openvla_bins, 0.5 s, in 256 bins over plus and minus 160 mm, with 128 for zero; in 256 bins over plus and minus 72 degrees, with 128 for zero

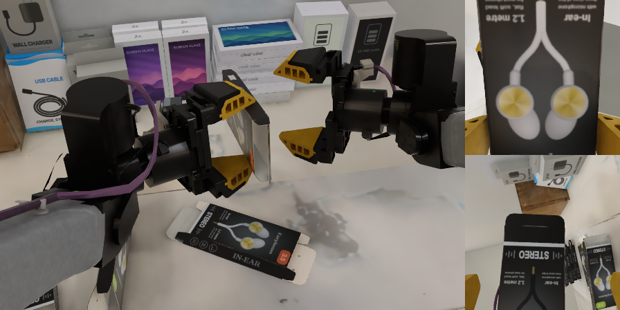R 74 -70 632, -90 -12 42, 14 83 54, 92. L 16 -29 550, 86 -29 41, -7 -87 -48, 71. Camera 620, 0 -70 -71

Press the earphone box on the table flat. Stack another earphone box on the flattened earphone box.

189 132 136 155 178 90 255 166 141 145 89 104 133 190
